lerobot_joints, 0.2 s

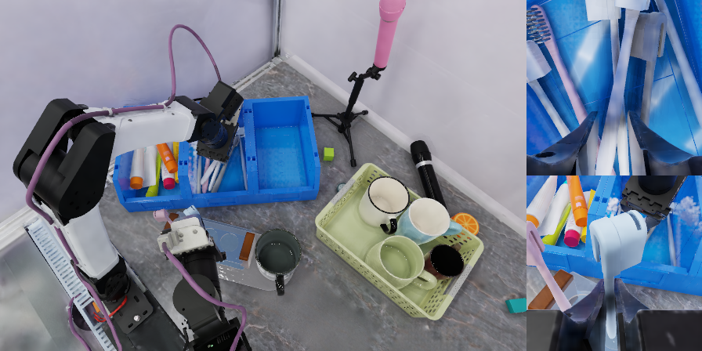R joints 73 118 69 44 13 -4, 206 246 155, 49 87 -8, 87 -49 6, 7. L joints 10 106 67 -29 -11 -16, 368 396 27, 32 25 -91, 48 -87 -7, 22. Camera 145 -3 767, 32 33 -89, 73 -69 0
{"right_j1.pos": 73.0, "right_j2.pos": 118.0, "right_j3.pos": 69.5, "right_j4.pos": 44.1, "right_j5.pos": 13.4, "right_j6.pos": -3.8, "right_grip.pos": 8, "left_j1.pos": 10.3, "left_j2.pos": 106.2, "left_j3.pos": 66.5, "left_j4.pos": -29.2, "left_j5.pos": -11.4, "left_j6.pos": -15.6, "left_grip.pos": 26}

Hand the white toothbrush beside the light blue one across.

{"right_j1.pos": 73.6, "right_j2.pos": 119.4, "right_j3.pos": 67.6, "right_j4.pos": 47.1, "right_j5.pos": 13.5, "right_j6.pos": -3.8, "right_grip.pos": 0, "left_j1.pos": 10.3, "left_j2.pos": 106.3, "left_j3.pos": 66.5, "left_j4.pos": -29.1, "left_j5.pos": -11.4, "left_j6.pos": -15.6, "left_grip.pos": 27}
